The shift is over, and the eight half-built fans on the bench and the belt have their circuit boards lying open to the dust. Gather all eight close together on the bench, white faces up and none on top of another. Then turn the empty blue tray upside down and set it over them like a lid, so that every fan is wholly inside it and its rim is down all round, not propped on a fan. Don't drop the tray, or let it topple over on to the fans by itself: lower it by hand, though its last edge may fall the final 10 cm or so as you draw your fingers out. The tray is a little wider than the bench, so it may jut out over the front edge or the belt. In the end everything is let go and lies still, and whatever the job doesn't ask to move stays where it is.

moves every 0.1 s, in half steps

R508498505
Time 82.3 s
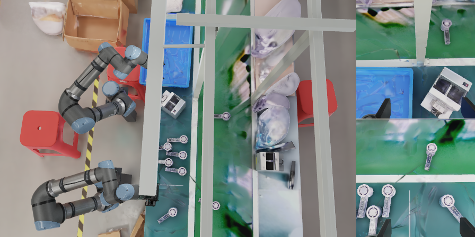C578 R462929236546589497497498400087 L467924414550587498496500400088

R526496517500496500500
R559490536500492500500
R598486562500486500500
R638486592500480500500
R677490622502474500500
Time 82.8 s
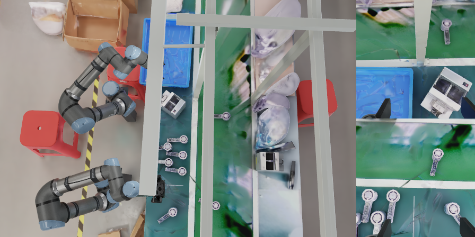C578 R472928242546589499502498400087 L467924414550587498496500400088

R712502654502470500500
R672506628502474500500
R694522652500472500500
R711544678500468500500
R670540648500474500500
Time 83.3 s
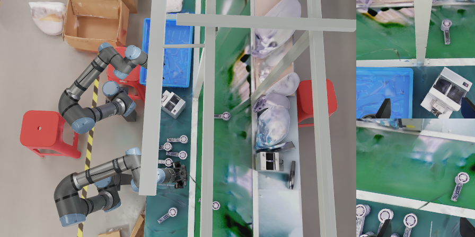C578 R498929261546589505515499401087 L467924414550587498496500400088

R693564680500470500500
R641554637502478500500
R668582671502472500500
R686616707502468500500
R654600674502472500500
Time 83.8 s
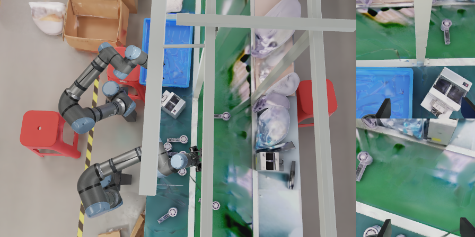C578 R527941289544589513530499405087 L467924414550587498496500400088

R667634705500468500500
R619604655500476500500
R628638684500472500500
R595610640500480500500
R606646671502476498500
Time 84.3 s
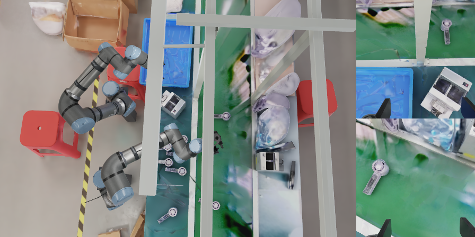C578 R547959314541589519543499410087 L467924414550587498496500400088

R607680696502472498500
R584652661502476498500
R581676675502474500500
R569688674500474500500
R551650636500480500500
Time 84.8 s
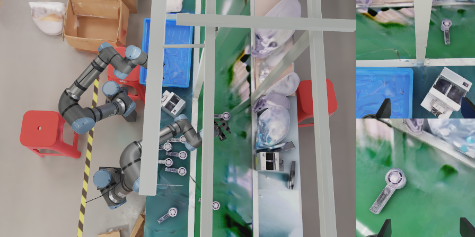C578 R561983340539589525554500416087 L467924414550587498496500400088

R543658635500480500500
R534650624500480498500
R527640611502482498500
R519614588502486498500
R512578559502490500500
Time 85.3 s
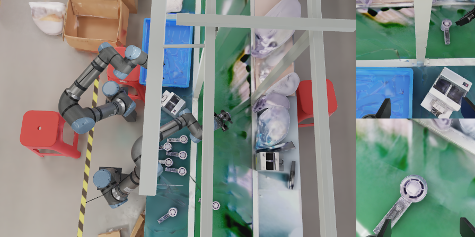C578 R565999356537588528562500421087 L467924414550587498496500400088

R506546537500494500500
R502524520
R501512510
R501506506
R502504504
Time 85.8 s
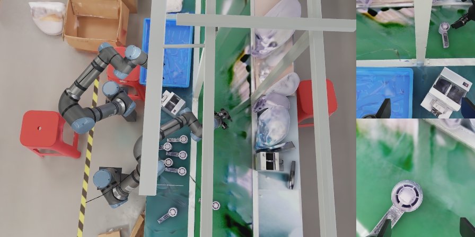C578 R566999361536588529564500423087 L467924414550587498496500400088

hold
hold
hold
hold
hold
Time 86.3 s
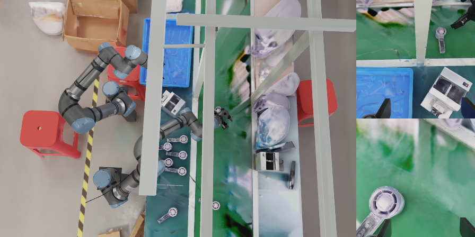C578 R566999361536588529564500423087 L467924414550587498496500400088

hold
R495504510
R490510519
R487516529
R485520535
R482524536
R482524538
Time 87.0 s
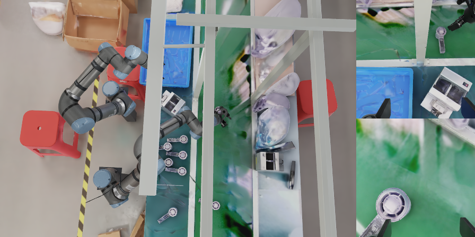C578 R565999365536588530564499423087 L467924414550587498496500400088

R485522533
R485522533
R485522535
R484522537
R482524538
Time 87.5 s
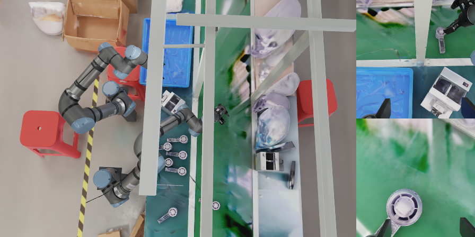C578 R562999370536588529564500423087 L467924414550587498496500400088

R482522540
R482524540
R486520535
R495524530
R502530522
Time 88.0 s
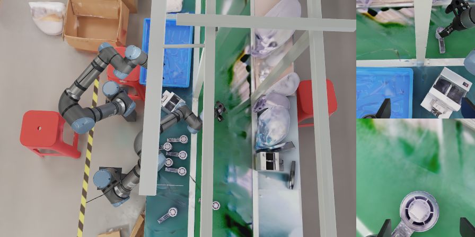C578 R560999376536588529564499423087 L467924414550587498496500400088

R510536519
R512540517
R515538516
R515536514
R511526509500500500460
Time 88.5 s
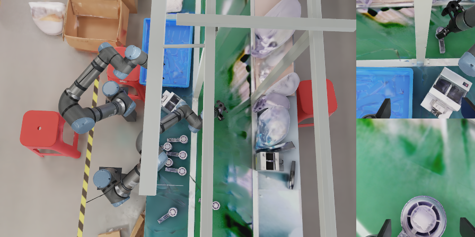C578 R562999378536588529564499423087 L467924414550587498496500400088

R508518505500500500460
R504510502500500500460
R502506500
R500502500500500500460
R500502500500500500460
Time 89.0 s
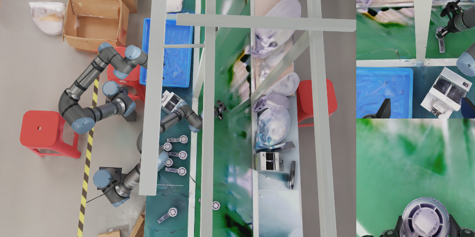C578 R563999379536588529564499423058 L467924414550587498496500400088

R500502500500500500460
R500502500500500500460
R500502500500500500460
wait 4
R498470500
R498440500
R498414478
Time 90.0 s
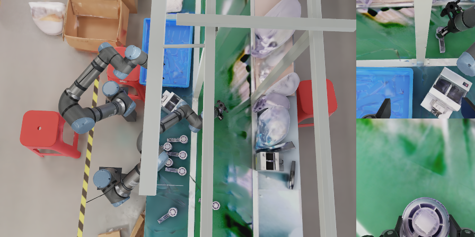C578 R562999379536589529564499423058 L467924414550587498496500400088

R500390458
R498380436
R498382419
R497380413
R497380409
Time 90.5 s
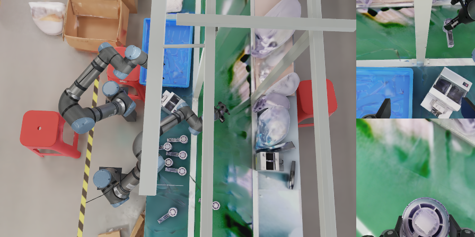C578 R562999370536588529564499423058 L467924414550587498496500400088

R497408429
R497436451
R497460472
R498478484
R499486492
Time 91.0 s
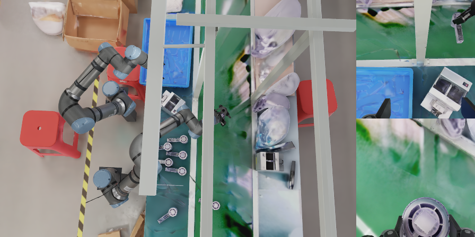C578 R562998363536588529564499423058 L467924414550587498496500400088

R500492496
hold
hold
hold
hold
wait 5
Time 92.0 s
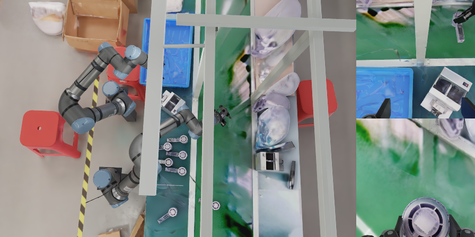C578 R562996363536588530564499423058 L467924414550587498496500400088

hold
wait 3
R492498499
R472496499500496500490
R440494500500490500490
R400490498500482500490
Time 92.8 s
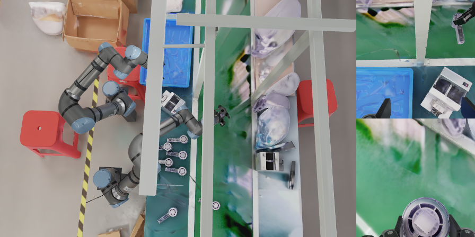C578 R559997363536588530565499424058 L467924414550587498496500400088

R358490494500476500490
R319492484500470500490
R286494473500464502490
R257500458500460500490
R238508442500458500490
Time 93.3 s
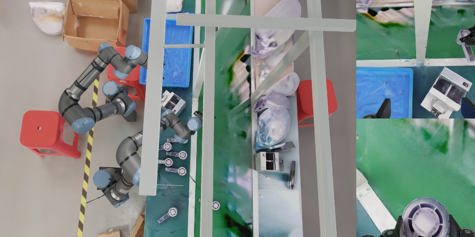C578 R536996361531589534575500433058 L467924414550587498496500400088

R294508449500466500490
R289514439500466500490
R288522429500466500490
R277528416502466500490
R276532407502466500490
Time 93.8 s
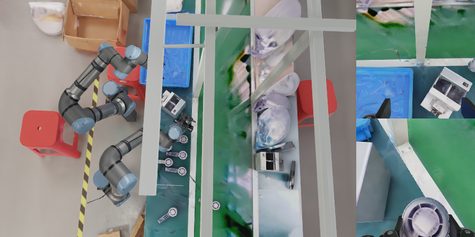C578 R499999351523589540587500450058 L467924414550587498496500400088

R294534407502468500490
R325532416502474500490
R370526435500480500490
R414516457500486500490
R450510475500492500490
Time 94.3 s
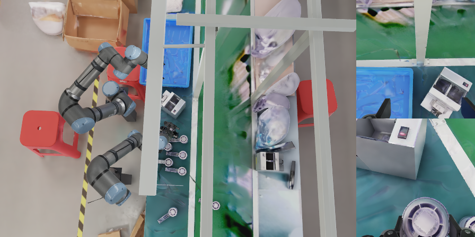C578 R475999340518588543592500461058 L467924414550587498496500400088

R473504487
R487502493
R492500495
R496498498
hold
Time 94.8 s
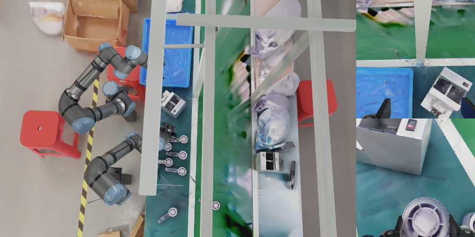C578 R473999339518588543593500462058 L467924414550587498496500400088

hold
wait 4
R500514500
R500526500
R502536500
R500546500
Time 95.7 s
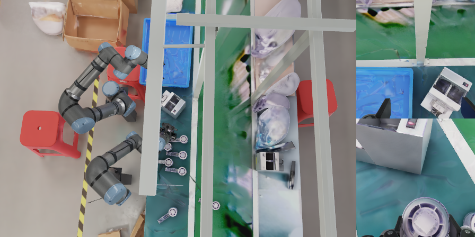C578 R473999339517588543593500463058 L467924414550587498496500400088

R500548500
R500548500
R500548500
R500550500
R500550500
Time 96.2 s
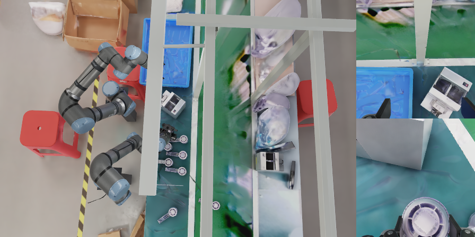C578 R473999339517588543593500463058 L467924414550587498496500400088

R500552500
R500552500
R500550500
R500544500
R500538500
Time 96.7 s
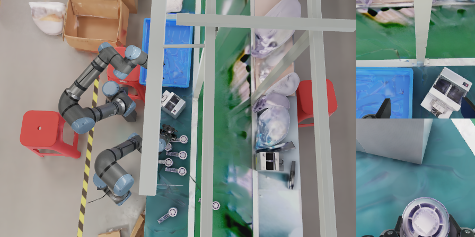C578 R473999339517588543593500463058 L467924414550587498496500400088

R500526500500500500518
R500518500500500500518
R500510500500500500518
R500506500500500500518
R500504498500500500518
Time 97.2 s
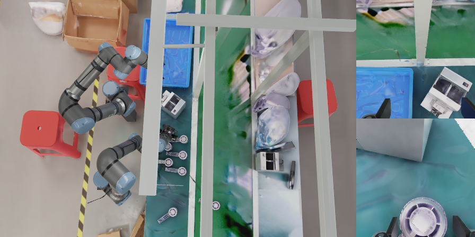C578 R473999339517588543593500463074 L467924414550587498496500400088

hold
hold
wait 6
R495480491
R492460481
R485422466500500500511
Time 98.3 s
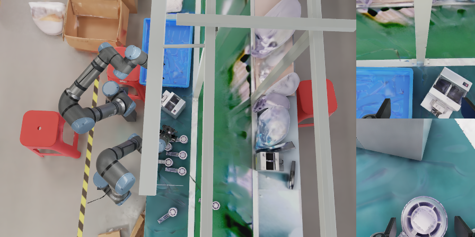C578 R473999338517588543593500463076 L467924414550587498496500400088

R482390456500500500511
R484406462500500500511
R487430473500500500511
R492458483
R495478491
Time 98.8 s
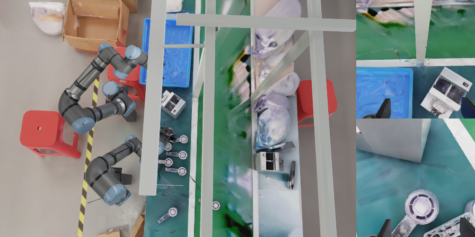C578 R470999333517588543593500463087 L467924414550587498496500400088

R498490496
R498496498
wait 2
R502504502
R502504502
R502504502
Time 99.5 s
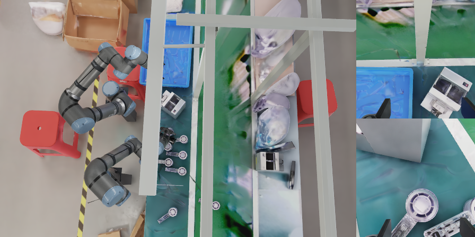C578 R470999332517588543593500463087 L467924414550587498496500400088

hold
hold
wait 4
R515498491500506500500
R557496468498522500500
R618496425498546502500
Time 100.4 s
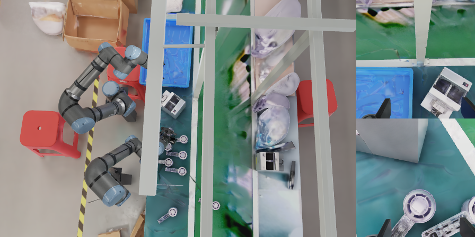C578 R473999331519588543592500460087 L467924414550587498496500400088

R688498368496572502500
R665500380498564502500
R706500324498584502500
R655502359498566502500
R693502292498586502500
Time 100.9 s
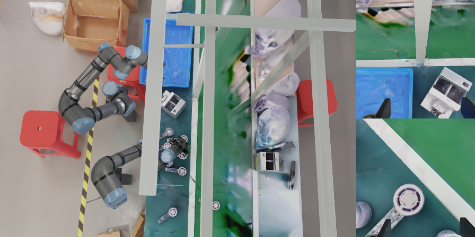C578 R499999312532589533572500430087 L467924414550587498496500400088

R647502334498568502500
R681504259498590502500
R636504306500570500500
R657506230500590500500
R616506286500570500500
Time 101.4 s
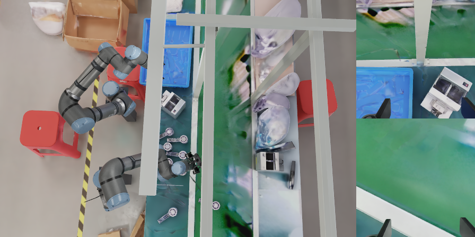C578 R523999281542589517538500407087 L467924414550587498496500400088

R625506217500586498500
R588506280500566498500
R590508226500580498500
R561506289500560498500
R557508254500568498500
